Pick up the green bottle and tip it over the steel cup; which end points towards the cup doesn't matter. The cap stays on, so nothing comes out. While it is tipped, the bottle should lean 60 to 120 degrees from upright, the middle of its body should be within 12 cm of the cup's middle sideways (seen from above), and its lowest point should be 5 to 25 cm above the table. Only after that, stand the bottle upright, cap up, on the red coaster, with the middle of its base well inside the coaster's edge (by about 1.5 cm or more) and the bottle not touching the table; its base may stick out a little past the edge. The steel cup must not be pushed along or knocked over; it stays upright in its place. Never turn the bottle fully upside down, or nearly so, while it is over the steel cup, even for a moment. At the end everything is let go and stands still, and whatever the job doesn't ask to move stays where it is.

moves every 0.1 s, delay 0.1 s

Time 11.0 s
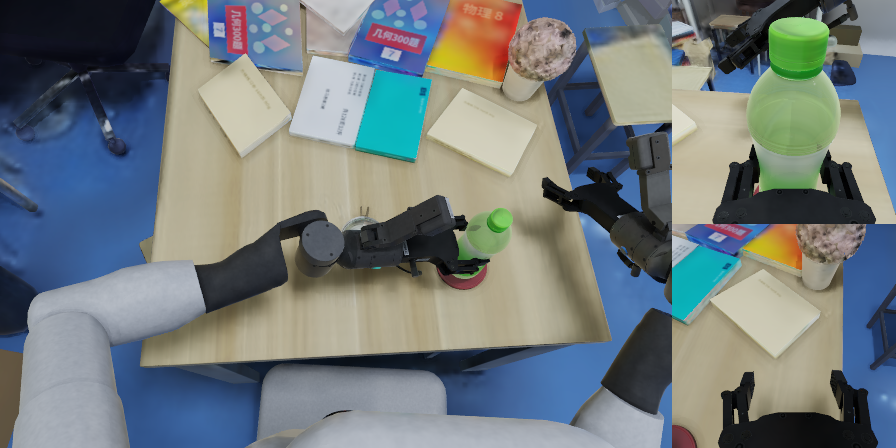C568 R594673343481555581597498523072e577670225 L556676315596526514514500401051e419642276

L501500498
L501500498
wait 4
L500503500
L500504501
L500506501
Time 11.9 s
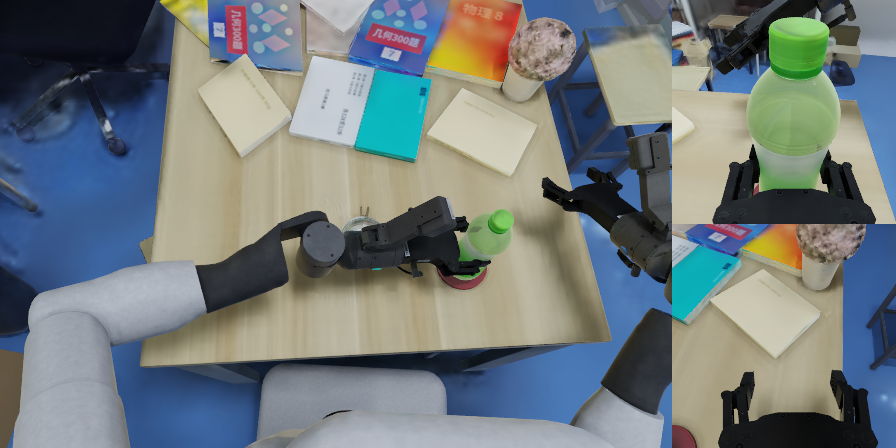C568 R594673343481555581597498523072e577670225 L556676315596526513514500401051e419642276

L500506501
L500506500
